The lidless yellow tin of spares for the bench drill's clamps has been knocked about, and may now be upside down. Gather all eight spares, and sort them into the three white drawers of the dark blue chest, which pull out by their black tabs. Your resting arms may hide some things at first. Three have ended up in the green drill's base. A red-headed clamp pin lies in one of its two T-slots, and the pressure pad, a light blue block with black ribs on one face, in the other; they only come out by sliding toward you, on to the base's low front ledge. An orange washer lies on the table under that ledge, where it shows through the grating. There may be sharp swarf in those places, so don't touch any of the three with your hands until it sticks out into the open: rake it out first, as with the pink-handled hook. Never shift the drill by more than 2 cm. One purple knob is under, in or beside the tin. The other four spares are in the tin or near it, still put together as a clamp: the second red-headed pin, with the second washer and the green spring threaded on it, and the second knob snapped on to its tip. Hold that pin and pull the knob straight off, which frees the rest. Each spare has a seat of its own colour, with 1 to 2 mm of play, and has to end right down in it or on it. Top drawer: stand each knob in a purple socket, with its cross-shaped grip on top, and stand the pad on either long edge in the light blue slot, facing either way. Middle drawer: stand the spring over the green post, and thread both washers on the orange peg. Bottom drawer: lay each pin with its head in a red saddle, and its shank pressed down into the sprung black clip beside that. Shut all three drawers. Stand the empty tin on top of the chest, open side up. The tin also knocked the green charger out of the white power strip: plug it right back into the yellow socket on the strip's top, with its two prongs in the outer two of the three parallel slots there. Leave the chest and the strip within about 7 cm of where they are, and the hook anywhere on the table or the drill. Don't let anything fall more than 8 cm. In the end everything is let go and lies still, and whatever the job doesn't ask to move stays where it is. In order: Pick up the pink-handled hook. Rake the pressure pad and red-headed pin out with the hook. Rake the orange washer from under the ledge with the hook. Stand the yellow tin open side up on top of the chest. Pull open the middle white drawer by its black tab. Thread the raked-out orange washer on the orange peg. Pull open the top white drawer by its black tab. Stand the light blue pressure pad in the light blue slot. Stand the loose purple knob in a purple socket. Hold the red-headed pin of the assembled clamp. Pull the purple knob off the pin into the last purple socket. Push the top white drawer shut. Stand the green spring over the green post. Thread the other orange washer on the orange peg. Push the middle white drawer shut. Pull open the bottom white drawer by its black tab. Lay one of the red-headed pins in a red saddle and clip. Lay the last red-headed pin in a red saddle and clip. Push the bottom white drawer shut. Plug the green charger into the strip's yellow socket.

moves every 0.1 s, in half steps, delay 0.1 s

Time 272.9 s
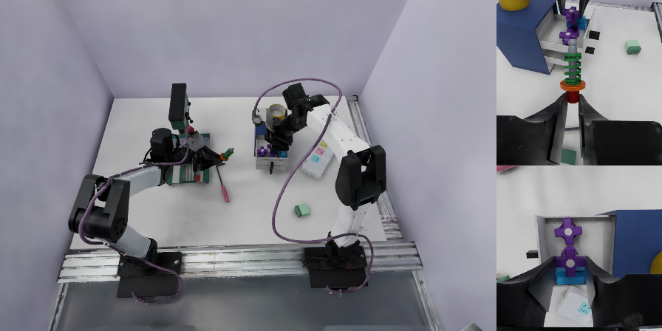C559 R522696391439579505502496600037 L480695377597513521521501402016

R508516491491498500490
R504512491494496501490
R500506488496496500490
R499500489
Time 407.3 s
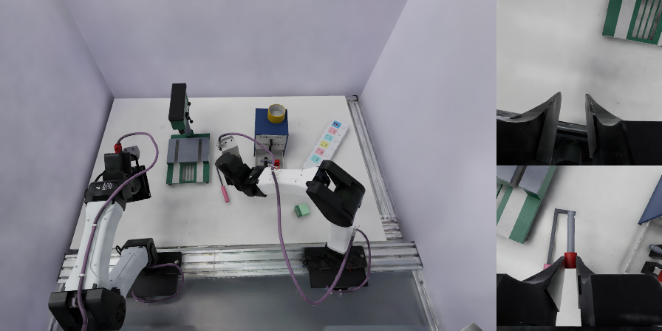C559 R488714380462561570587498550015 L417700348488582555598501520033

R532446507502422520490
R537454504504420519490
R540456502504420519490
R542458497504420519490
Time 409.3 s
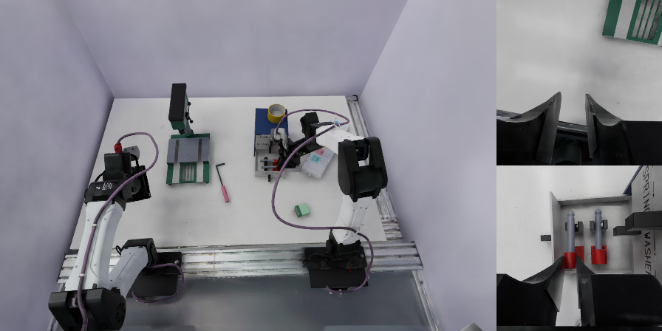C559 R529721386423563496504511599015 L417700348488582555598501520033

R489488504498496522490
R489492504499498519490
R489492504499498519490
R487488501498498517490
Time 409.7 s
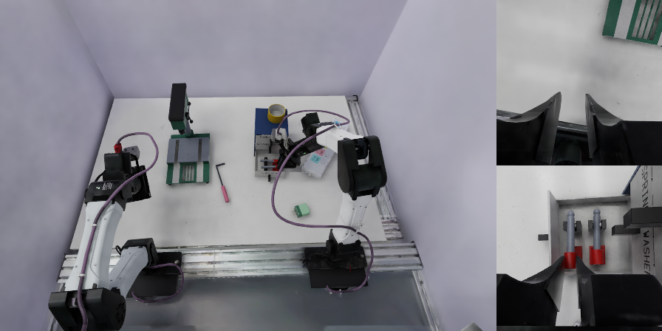C559 R530722387422562496504511599015 L417700348488582555598501520033

R487486498498498517490
R487484498498498517490
R487484498498498517490
R486484496498498517490
R486484496498498517490
R486484496497498515490
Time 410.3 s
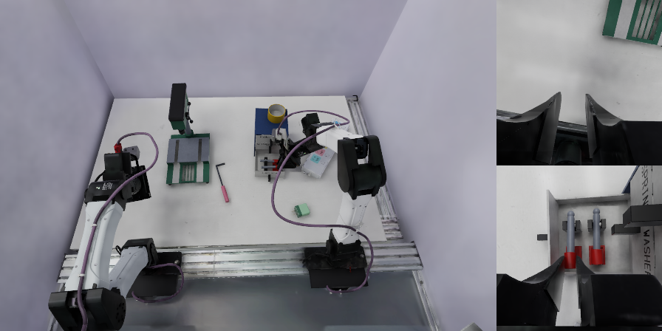C559 R530722387421561496504512599015 L417700348488582555598501520033

R486486496499498514490
R489490497499498510490
R492492498499498507490
R496496498
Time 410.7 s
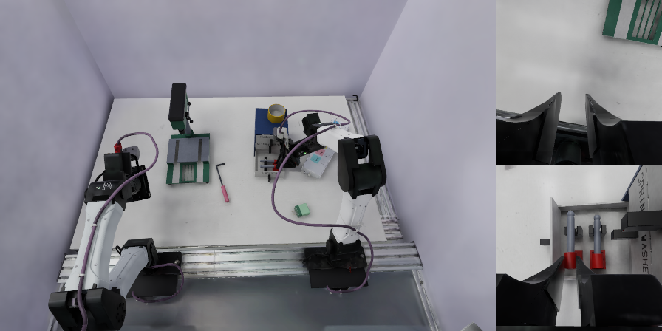C559 R528721387417556495503513599015 L417700348488582555598501520033

hold
hold
hold
hold
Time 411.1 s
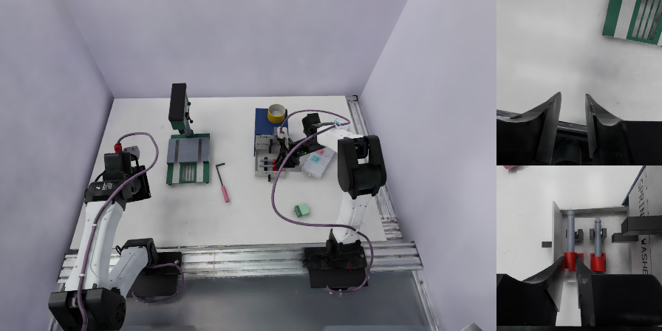C559 R528720386417555495502513599015 L417700348488582555598501520033

R505506501
R507510505500498496490
R507510505
R505506504
R502504508
R502506508
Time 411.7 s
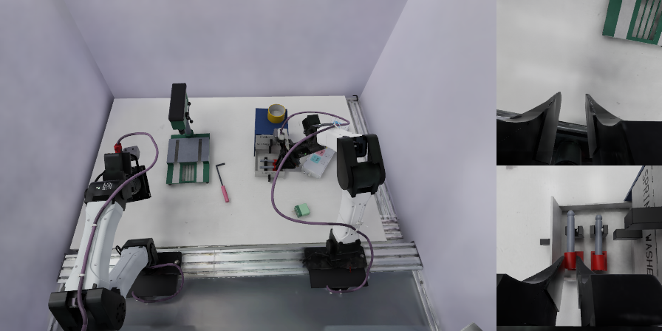C559 R528723386417555494501513599015 L417700348488582555598501520033

R502512508
R502518508
R503524505
R505526504
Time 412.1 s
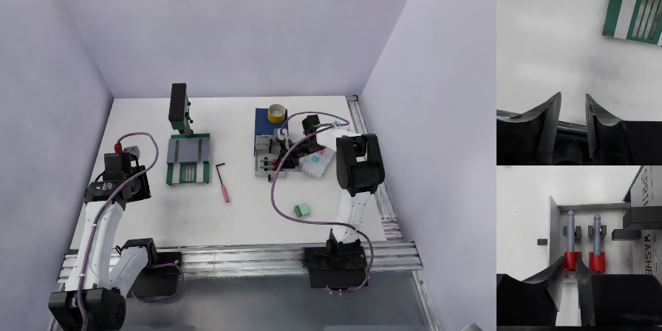C559 R528724387417555494501513599015 L417700348488582555598501520033

R505522501
R509526500498502492490
R511528496499502489490
R511526496499502489490
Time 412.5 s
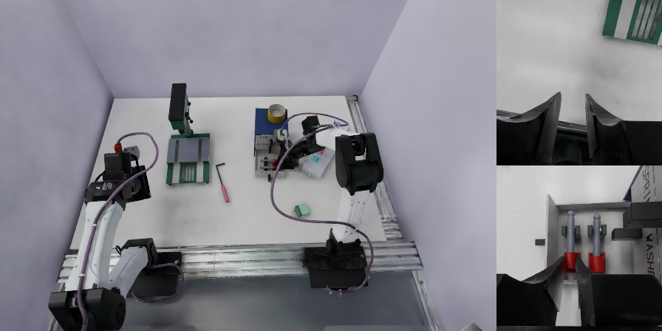C559 R528725387416554494501513599015 L417700348488582555598501520033

R511522496499502489490
R511520496496502489490
R510514497497502499490
R508510498498500508490
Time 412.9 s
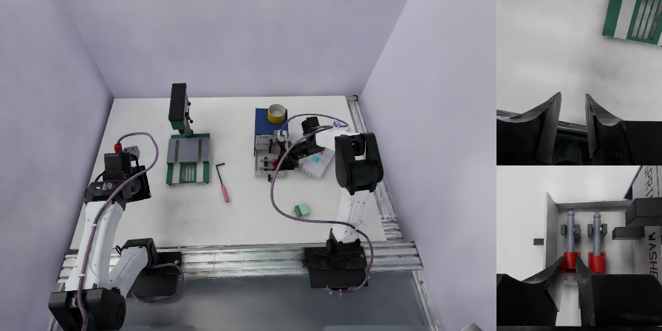C559 R528726387416554494501513599015 L417700348488582555598501520033

R508508498499500507490
R508508498
R508508498
R507508496
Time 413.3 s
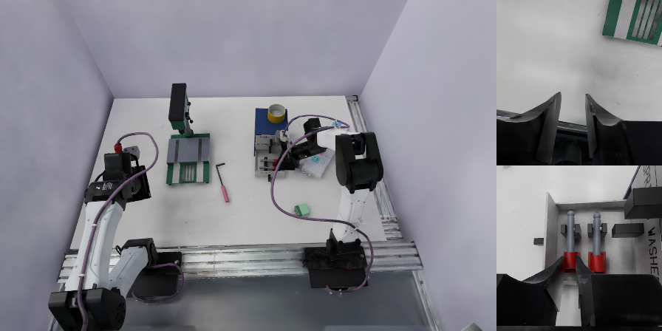C559 R528726387414550494500513599015 L417700348488582555598501520033

R507508496
R508508498
R505508497
R506508499
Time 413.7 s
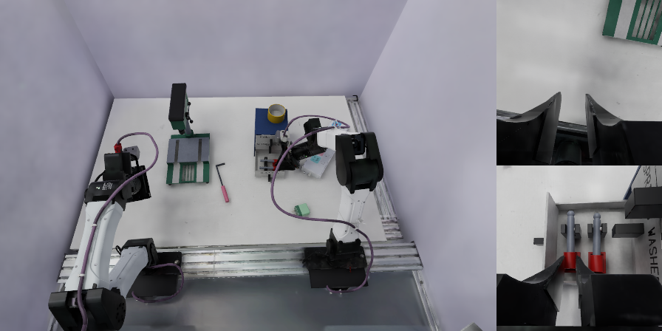C559 R528726387414550494500512599015 L417700348488582555598501520033

R506508499
R506508499
R504508500
R504508500
R504508500
R504508500
R504506500
R504506500
R504506500
R506506499
R506506499500500496490
R506506499
R506506499
R506506499
R506506499
R506504499
R506506499
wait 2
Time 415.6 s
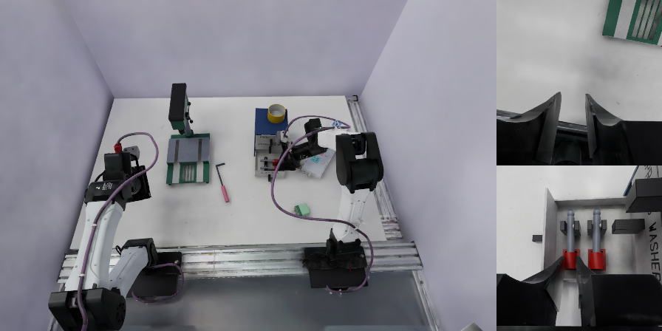C559 R529727387414551494500512599015 L417700348488582555598501520033

hold
R499500498499500498514
R499500498499500498508
R499500498499500498507
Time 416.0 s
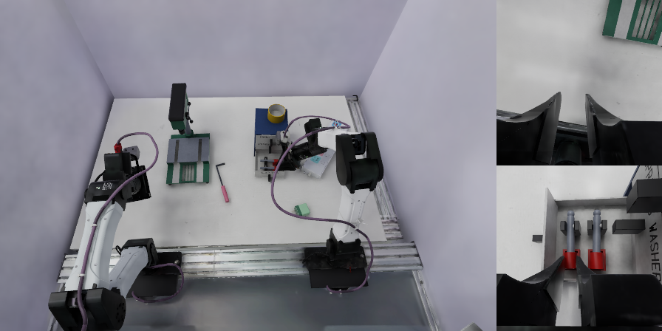C559 R529727387414551494500512599025 L417700348488582555598501520033

R497498502
R497498502
R497498502
R497498502
R508478502
R520458503
R522434499502510499500
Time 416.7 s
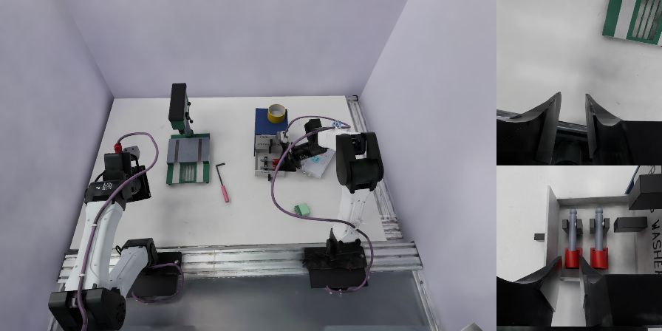C559 R530727387415552493500513599023 L417700348488582555598501520033

R520408498503520501500
R496388493510532506504
R476374491512540509500
R464386493514546513507
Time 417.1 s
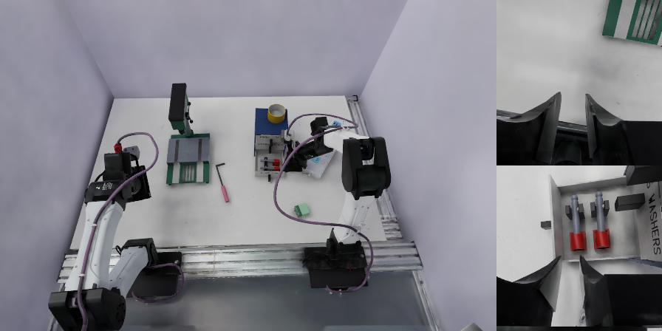C559 R536720385420559505514512598026 L417700348488582555598501520033

R460400495509550516500
R454418501512550516505
R457424506514552517500
R459426512518552515505
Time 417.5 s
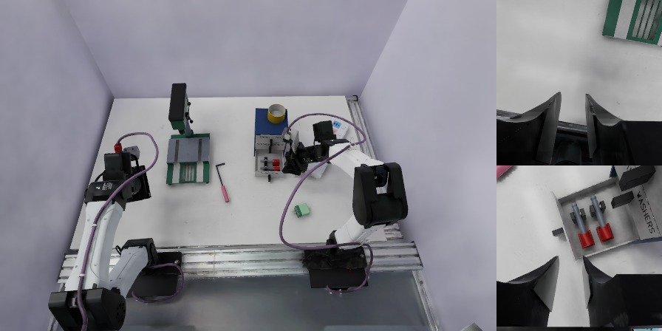C559 R534714380425562524540512591032 L417700348488582555598501520033

R460426514521552516500
R460432514522552515505
R462438510522554515500
R464444509522554515505
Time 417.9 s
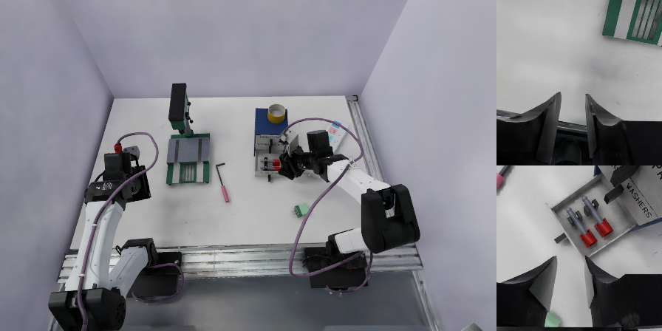C559 R531712378437563545562507578037 L417700348488582555598501520033

R466446513523554517500
R467450514523554517505
R467454512524556518500
R466460510524556518505
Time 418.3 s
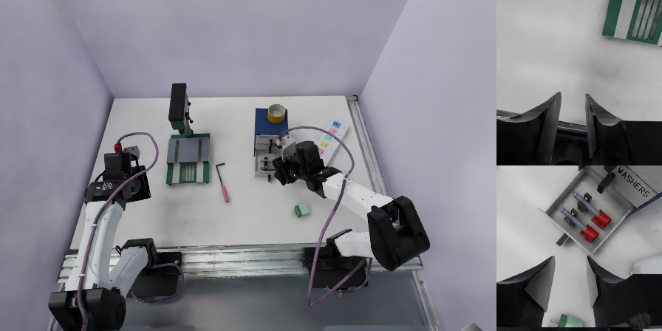C559 R530714376453564561580501560042 L417700348488582555598501520033

R468464509525558520500
R469470511525558520500
R470478512525560520500
R469496511523558519500
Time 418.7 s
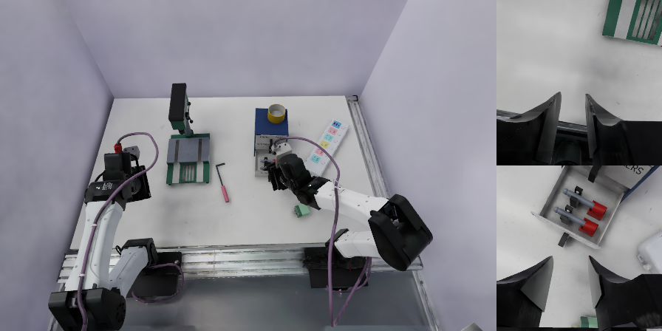C559 R528716374473561574592494538045 L417700348488582555598501520033

R473506509521554520500
R475498509520544523500
R475492512519536526500
R470484512519530526500
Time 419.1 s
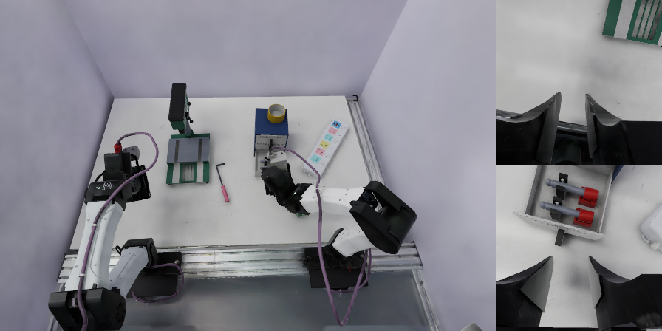C559 R528723373493559581598489516045 L417700348488582555598501520033

R466486510517522525500
R463486507516516523500
R459482509515514526500
R458480510515512526500
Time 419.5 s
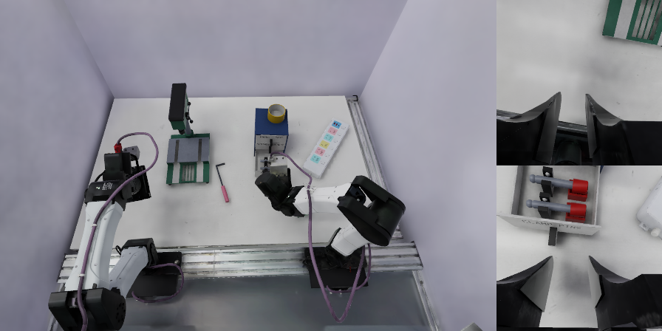C559 R529726372502556583599488505045 L417700348488582555598501520033

R456480511515510526500
R454480512514508524500
R452474513512506525500
R452468513512502525500
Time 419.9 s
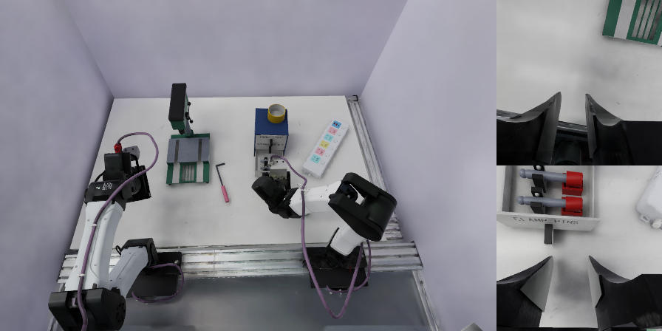C559 R530730371508555583599487499045 L417700348488582555598501520033

R451462514513500527500
R449460515512498525500
R449460515512496525500
R449462515511496524500
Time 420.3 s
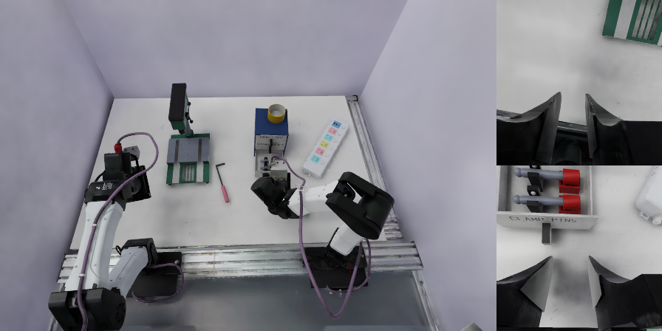C559 R530729371508554584599489498045 L417700348488582555598501520033

R453464515510496522500
R461468513508496518500
R477478508505498513500
R489488501501498506500
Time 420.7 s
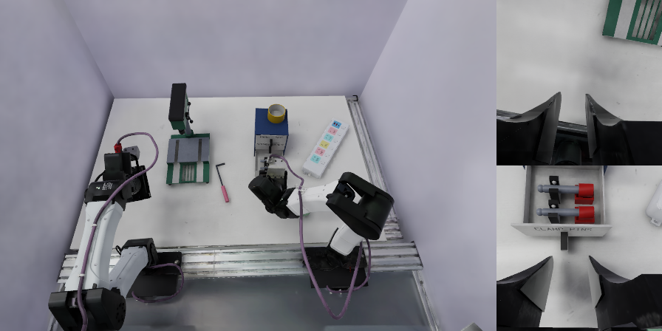C559 R524726374503551586600497498045 L417700348488582555598501520033

R495496499
hold
R500504496
R500506496
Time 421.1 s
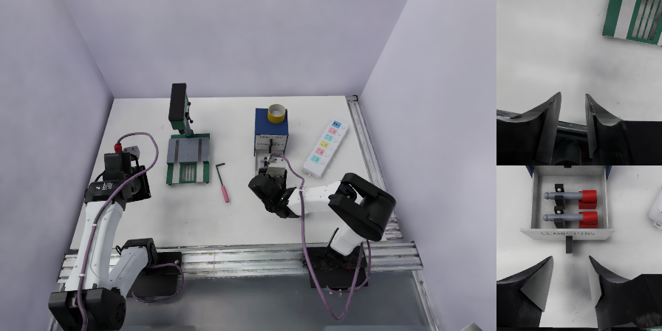C559 R524724374502550587600499498045 L417700348488582555598501520033

R501506497
R501504497
R503504498
R503504498
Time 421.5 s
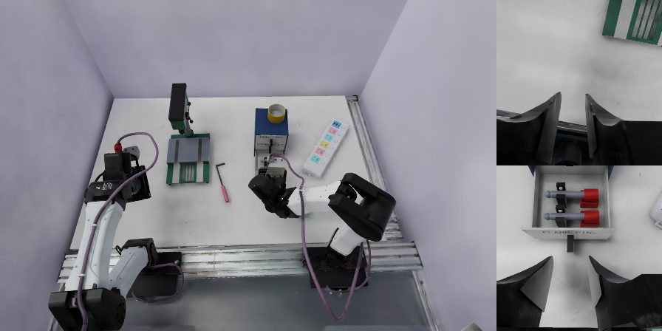C559 R523725374501550586600499499045 L417700348488582555598501520033

R503502498
hold
hold
hold
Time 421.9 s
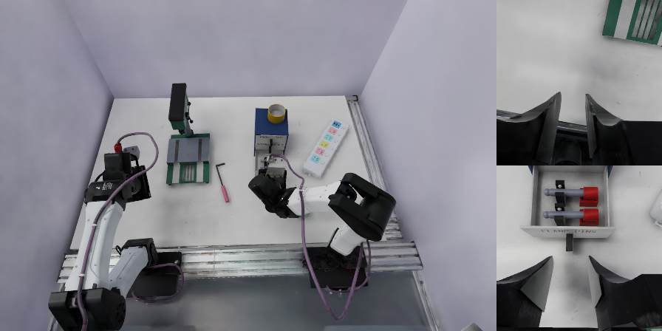C559 R524725373502551586600498499045 L417700348488582555598501520033

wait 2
R502508524
R503518546501502502500
R503518558
R502518561
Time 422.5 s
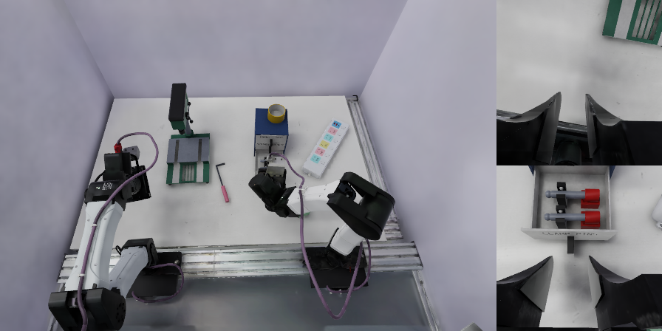C559 R524726377502551586600499498045 L417700348488582555598501520033

R498508565
R494502575
R498502589
R502502593
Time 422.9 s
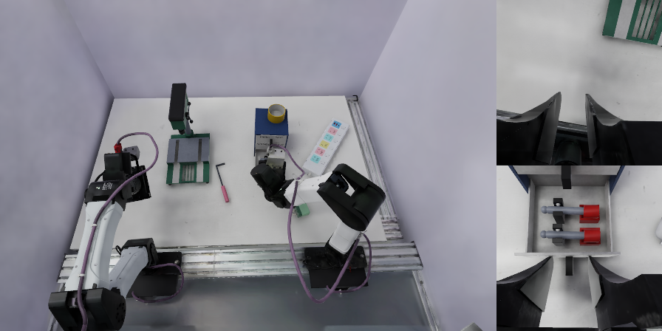C559 R524727386503552585600500497045 L417700348488582555598501520033

R500502569
R501502562
R500502557
R501504562503498498500
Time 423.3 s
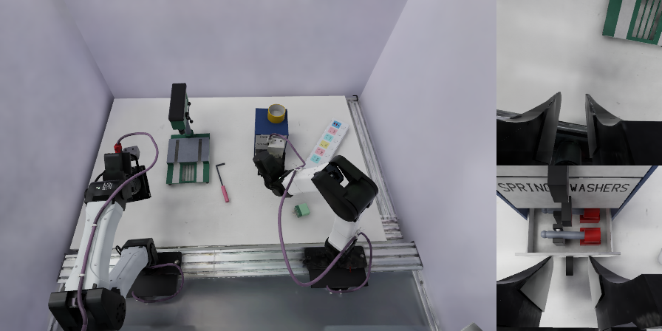C559 R524727395502552585600499498045 L417700348488582555598501520033

R503504554
R502504545
R503504537
R503504537
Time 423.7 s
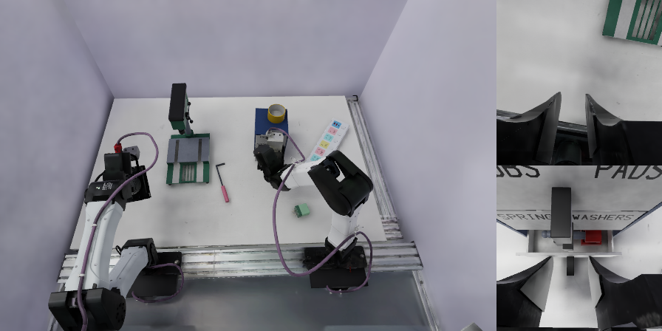C559 R524727400502552585600498498045 L417700348488582555598501520033

R503504537
R502502536
R502502536
R502504536
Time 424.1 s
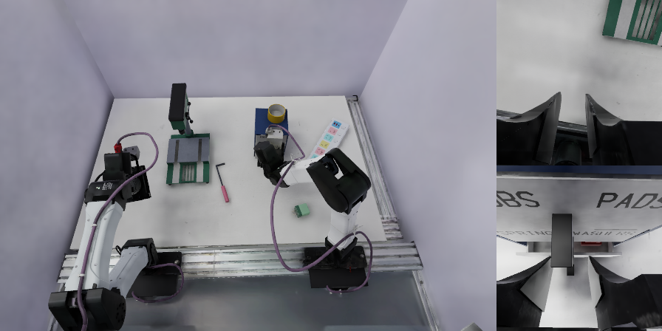C559 R524727403502552585600499498045 L417700348488582555598501520033

R503504530
R506506522
R505506518
R504506516
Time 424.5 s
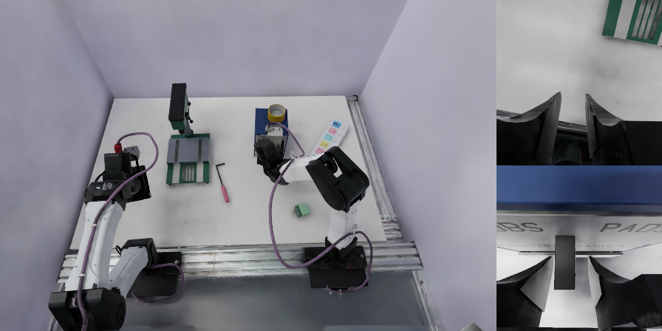C559 R524727405502552585600499499045 L417700348488582555598501520033

R504506516
R504506516
R506506515
R503504510
R502500508
